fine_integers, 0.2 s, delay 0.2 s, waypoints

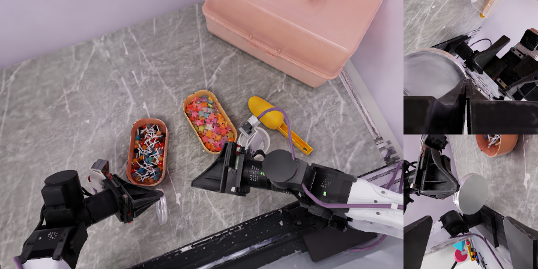R 176 -21 163, 48 76 -43, -19 -39 -90, 85. L 194 96 139, 13 -84 -53, 58 -37 73, 2. Camera 146 -8 752, 23 -7 -97, -35 -94 -1
17551,-2128,16330,-19699,5181,-3853,8463,19361,9613,13881,20096,7325,-2278,236

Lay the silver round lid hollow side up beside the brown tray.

18512,-8740,13091,-24458,4785,-4566,8540,17961,9473,11791,23590,5285,21,0
